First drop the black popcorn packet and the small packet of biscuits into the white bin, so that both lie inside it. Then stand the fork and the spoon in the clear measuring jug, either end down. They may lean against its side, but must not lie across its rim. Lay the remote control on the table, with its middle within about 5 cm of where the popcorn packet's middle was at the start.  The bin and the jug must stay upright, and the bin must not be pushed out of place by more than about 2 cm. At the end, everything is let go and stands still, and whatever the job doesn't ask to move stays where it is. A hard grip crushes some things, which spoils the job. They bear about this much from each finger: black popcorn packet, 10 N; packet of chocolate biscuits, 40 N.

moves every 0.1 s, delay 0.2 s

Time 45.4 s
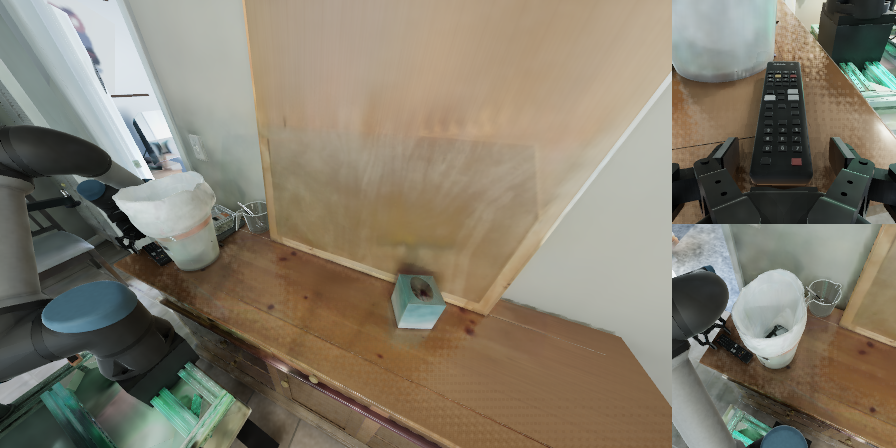C535 R311655409574547452446500416072

hold
hold
R501500500500500500460
R501501500500500500460
R501501500500500500460
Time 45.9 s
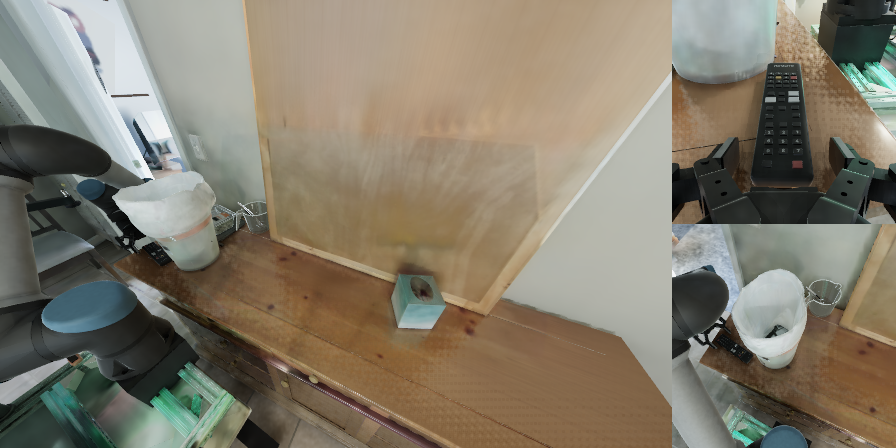C535 R311654409574547452446500416071

R500500500500500500460
R500500500499500500460
R500500500499500500461
R500500500500500500461
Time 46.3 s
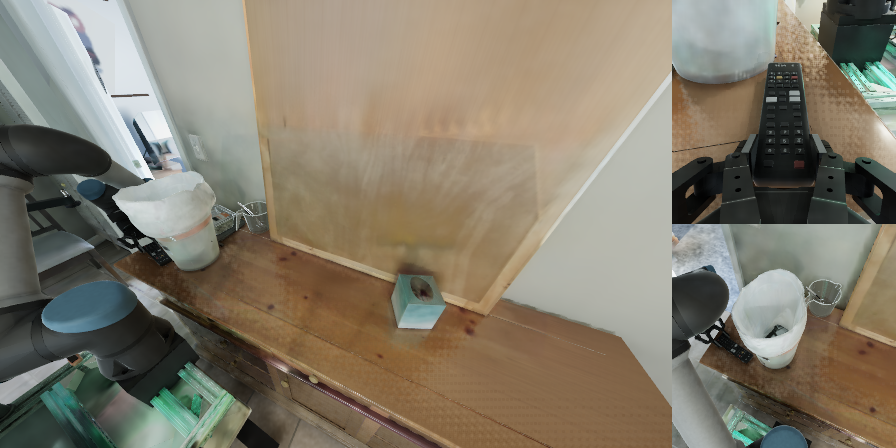C535 R311654409574547452446500416039

R500501500500500500461
hold
hold
hold
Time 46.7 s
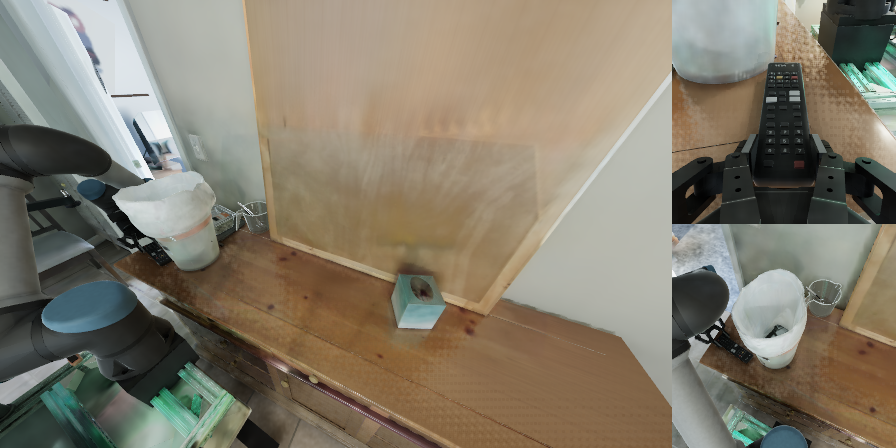C535 R311654409574547452446500416039

hold
R500494503
R500487506
R493472515501499502490
R486462522501499504490
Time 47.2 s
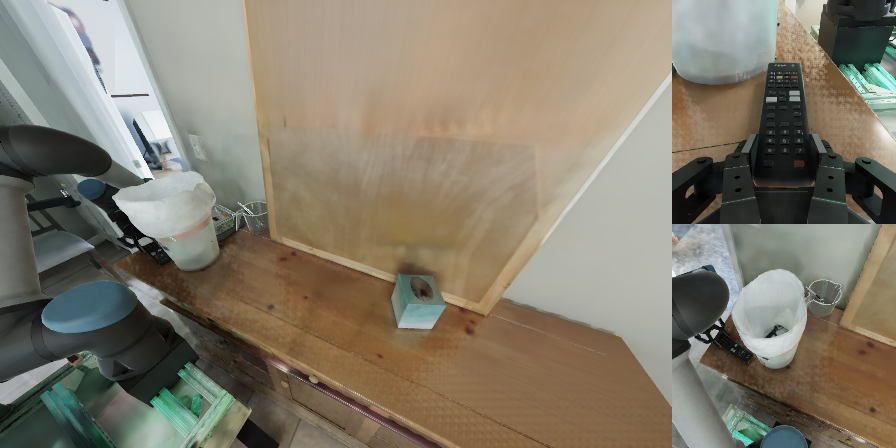C535 R311654409574547452446500416039

R482448538501496510490
R484442548501495515490
R499439556501491520490
R514440558501489521490
